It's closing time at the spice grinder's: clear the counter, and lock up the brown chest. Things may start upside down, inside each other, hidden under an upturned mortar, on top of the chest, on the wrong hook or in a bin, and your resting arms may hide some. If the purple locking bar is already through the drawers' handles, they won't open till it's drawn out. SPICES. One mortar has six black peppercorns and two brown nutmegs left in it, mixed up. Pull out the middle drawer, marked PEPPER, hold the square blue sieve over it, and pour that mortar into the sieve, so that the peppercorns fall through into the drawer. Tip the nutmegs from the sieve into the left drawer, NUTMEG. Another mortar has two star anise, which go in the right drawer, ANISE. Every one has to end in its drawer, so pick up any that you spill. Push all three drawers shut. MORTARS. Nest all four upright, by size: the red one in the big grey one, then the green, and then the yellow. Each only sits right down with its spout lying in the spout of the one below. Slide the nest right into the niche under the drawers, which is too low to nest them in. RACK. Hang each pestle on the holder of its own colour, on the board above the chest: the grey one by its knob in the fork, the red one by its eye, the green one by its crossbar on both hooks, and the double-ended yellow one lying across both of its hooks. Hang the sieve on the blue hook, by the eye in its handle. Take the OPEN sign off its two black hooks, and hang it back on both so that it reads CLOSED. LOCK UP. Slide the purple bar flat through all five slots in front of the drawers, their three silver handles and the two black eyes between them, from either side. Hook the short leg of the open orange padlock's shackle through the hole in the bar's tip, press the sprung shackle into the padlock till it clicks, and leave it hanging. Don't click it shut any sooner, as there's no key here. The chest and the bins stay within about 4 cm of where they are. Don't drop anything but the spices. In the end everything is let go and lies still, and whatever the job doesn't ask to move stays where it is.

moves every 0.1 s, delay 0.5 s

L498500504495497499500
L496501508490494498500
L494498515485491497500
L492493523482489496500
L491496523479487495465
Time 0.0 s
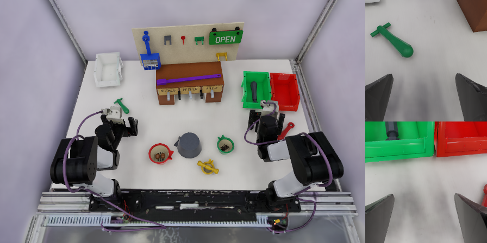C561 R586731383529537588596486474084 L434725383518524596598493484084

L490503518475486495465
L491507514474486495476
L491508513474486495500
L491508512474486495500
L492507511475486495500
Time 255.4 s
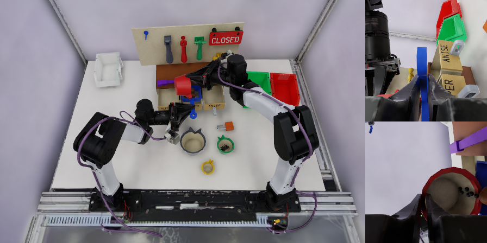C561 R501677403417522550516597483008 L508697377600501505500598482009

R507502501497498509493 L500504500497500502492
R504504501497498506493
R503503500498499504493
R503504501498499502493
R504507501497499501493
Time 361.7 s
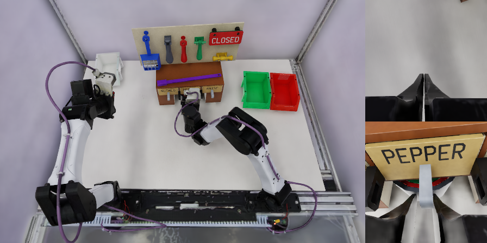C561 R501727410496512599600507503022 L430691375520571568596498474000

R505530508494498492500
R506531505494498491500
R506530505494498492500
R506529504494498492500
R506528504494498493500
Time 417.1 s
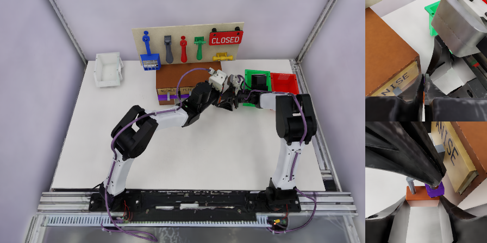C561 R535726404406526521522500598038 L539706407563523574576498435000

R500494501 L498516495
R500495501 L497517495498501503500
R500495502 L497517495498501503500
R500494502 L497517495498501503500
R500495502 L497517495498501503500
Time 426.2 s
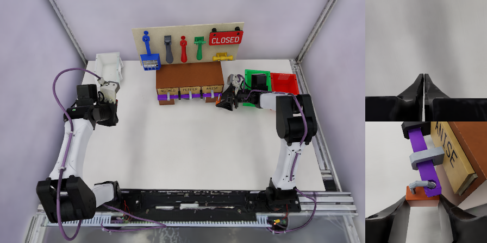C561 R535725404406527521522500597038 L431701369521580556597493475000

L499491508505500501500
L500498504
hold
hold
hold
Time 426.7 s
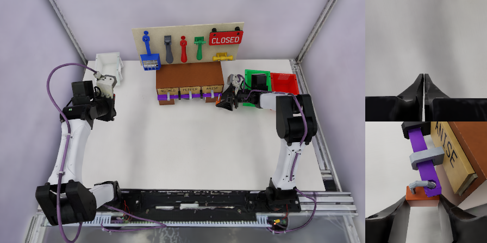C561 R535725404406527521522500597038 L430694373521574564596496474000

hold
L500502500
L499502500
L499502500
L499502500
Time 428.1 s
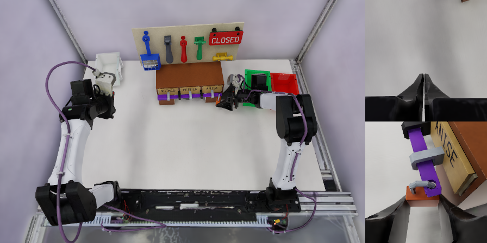C561 R535725404406527521522500597038 L430691375520571568596498474000

hold
hold
hold
hold
R499502497500500500511
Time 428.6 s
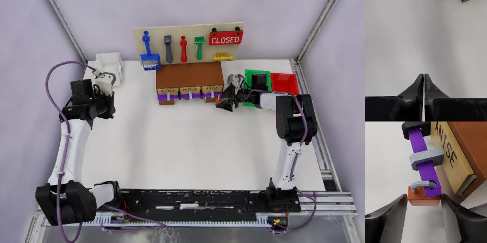C561 R535725404406527522522500597047 L430691375520571568596498474000

R499502494500500500511
R504500493500500500509
R509496494
R513493496
R515493494
R516488492
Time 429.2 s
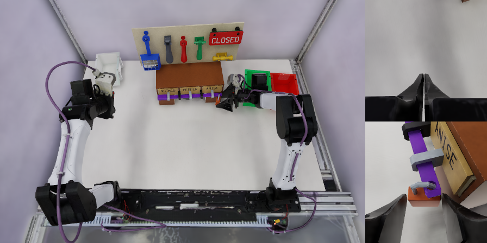C561 R535725404406527522522499597053 L430691375520571568596498474000

R515482490
R514475489
R513470491
R511468493
R508468494
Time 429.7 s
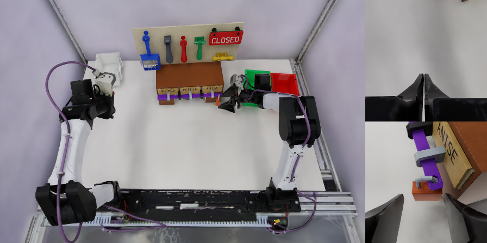C561 R538723402406526523523498597058 L430691375520571568596498474000

R506468493
R505469493
R507471493496504499500
R509475493494509498500
R514477490492515495500
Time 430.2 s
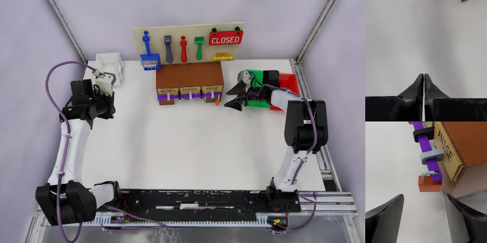C561 R544714400406527523523498597058 L430691375520571568596498474000

R519484488488521493500
R524492488486525492500
R528497489485527492500
R531502489485528491500
R534505488485529491500
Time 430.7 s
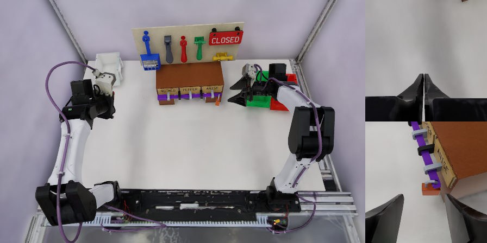C561 R545701397407527525525496597058 L430691375520571568596498474000

R536509485484529491500
R537513482483529492500
R539515480482529492500
R540517479482530492500
R540517479482530492500
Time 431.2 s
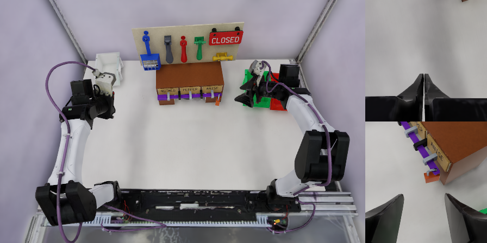C561 R552692391418536545548500588058 L430691375520571568596498474000

R541518478483530492500
R539518480483528492500
R537518482484526493500
R528518487486520495500
R526516489487519495500
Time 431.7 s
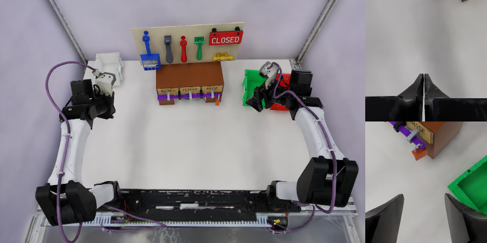C561 R564689384439548562572502569058 L430691375520571568596498474000

R524513490489517495500
R521510492491515496500
R520507494492514496500
R518506495493513497500
R518505496493513497500
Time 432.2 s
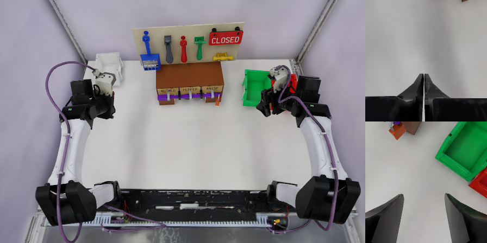C561 R573690377459559570587502550058 L430691375520571568596498474000

R515503498495511497500
R515501499495511497500
R515499499496511496500
R516498499496511496500
R514497500497509497500
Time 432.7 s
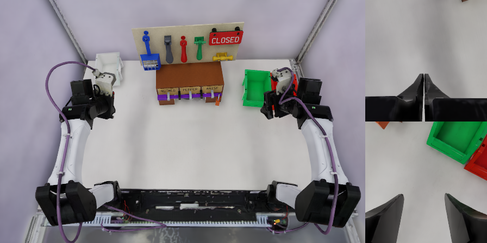C561 R578692374470566569592502538058 L430691375520571568596498474000

R511495502498507497500
R510495504499506498500
R509495505499506498500
R508495505499505498500
R508495505499505498500
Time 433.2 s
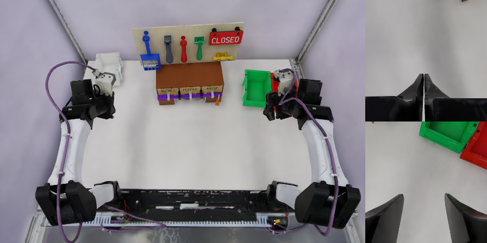C561 R580693372477569568595501531058 L430691375520571568596498474000

R507496505499504499500
R505501503499503499500
R503505501
R501505500
R500504500
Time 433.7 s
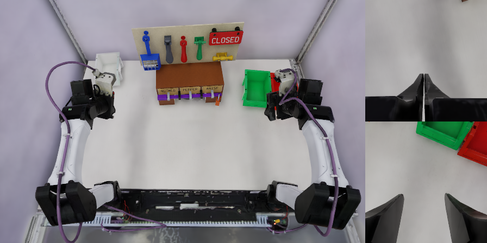C561 R581692371480570569596500528058 L430691375520571568596498474000

R499503500
R499502500
R499502500
R499502499
R499502500
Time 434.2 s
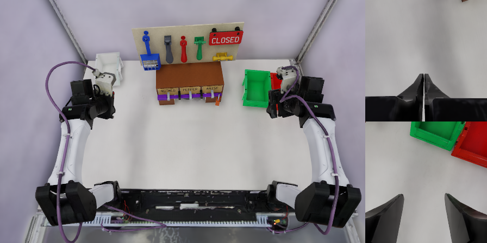C561 R583691373483570569597499525058 L430691375520571568596498474000

R499502500
R499502500
hold
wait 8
L500500500500500500540
L500500500500500500540
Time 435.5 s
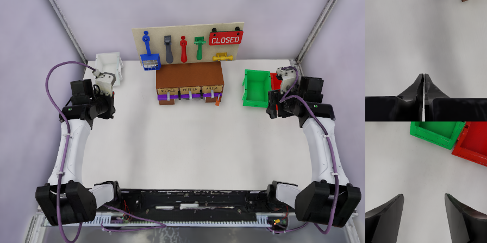C561 R583692372483571569597499525058 L430691375520571568596498474000

L500500500500500500540
L500500500500500500522
L500500500500500500518
L500500500500500500509
hold
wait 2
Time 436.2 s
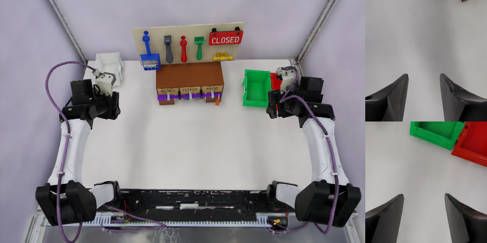C561 R583692373483571569597499525058 L430691375520571568596498474046

hold
hold
hold
hold
hold
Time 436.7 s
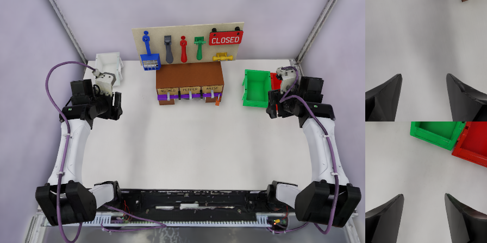C561 R583692373483570569597499525058 L430691375520571568596498474059

hold
hold
hold
hold
hold
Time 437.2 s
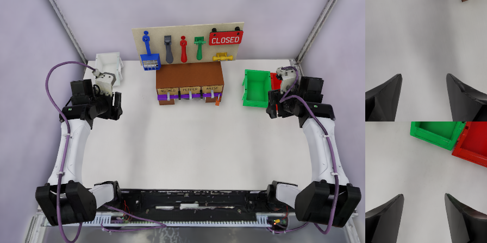C561 R583692373483570569597499525058 L430691375520571568596498474059

hold
hold
hold
hold
hold
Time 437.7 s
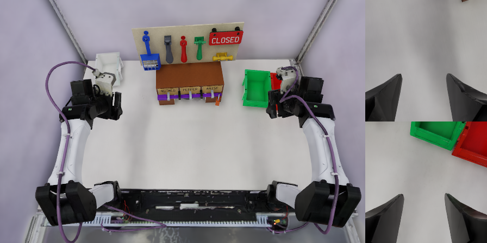C561 R583692373483570569597499525058 L430691375520571568596498474059

done
